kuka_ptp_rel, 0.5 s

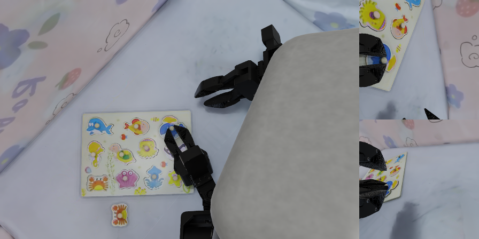R joints 44 -45 5 -130 -132 8 -25, 257 -128 86, 48 60 -64, -69 -19 -70, 37. L joints 28 18 -42 -112 5 16 26, 269 -24 19, 79 -31 -53, -37 -93 0, 12. Camera 168 65 883, 12 -14 -98, -76 -65 0

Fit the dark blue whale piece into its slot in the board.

R: GRIP(37.6)
L: PTP_REL {A1 -0.97, A2 0.68, A3 -0.81, A4 0.61, A5 0.89, A6 -0.48, A7 0.76}
L: GRIP(0.0)
